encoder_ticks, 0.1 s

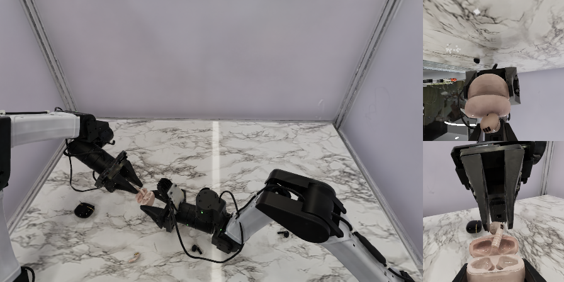R joints 63 142 73 71 -7 2, 260 156 86, 33 94 3, 94 -33 -1, 49. L joints -13 111 78 -69 57 -72, 278 191 126, -29 -79 -55, 92 -38 6, 21. Camera -158 -6 673, 75 -1 -66, 0 -100 2
2770,3669,2884,2853,1963,2066,49,1901,3310,2934,1260,2692,1230,21

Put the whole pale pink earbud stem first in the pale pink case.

2770,3669,2884,2853,1963,2066,38,1902,3313,2924,1263,2690,1220,16
